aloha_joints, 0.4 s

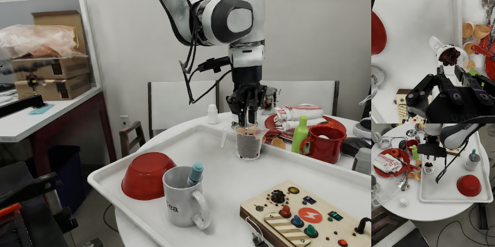R joints 12 50 -11 -93 11 145 92, 692 22 121, 5 -2 -100, 99 -9 5, 28. Camera 159 -364 396, 58 72 -39, 76 -65 -6
[0.212, 0.872, -0.198, -1.631, 0.193, 2.532, 1.604, 0.34]

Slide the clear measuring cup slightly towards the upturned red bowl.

[0.141, 0.800, -0.113, -1.800, 0.164, 2.684, 1.352, 0.29]
